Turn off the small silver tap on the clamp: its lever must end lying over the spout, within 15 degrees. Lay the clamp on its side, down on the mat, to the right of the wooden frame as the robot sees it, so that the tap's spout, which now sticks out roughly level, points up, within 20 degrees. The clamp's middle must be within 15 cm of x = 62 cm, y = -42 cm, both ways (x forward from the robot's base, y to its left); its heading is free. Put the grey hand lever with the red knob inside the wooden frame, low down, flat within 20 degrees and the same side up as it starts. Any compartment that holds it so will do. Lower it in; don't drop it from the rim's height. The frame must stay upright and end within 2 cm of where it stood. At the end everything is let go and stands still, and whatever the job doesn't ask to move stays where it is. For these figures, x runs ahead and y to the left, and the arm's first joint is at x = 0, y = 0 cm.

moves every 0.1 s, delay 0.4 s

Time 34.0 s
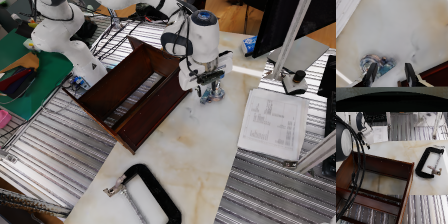C557 R508669376501600499406501466054e408556416

R513513515
R508509510
R507507508
R505506506
R505506506
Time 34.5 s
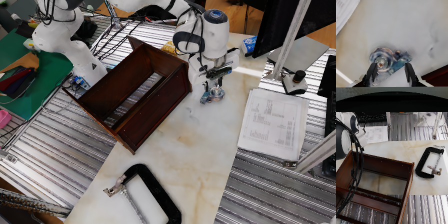C557 R515676386500600500406500466054e414561418

R504506507
R504506507
R504506507
R504506507
R502505504
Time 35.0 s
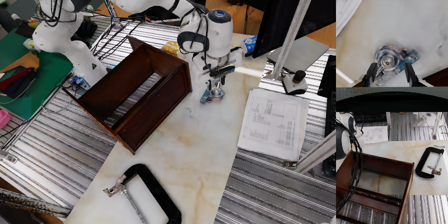C557 R519678390500600500406500466054e417564419

R500503502
R499502500
R498501500
R498501500
R498501500
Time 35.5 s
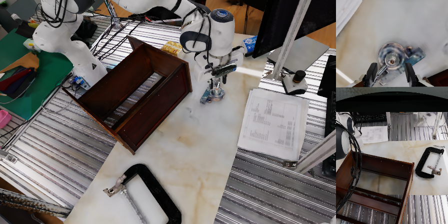C557 R521680392500600500406500466054e418565419

R498501500
R498501500
R498501500
R498500500
hold
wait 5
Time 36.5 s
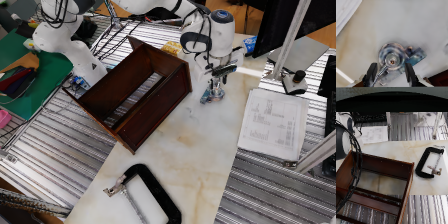C557 R521680392500600500406500466054e418566419

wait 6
R499507500
R499516500
R500523500
R501527499
R502526498
R503524497
R503518496
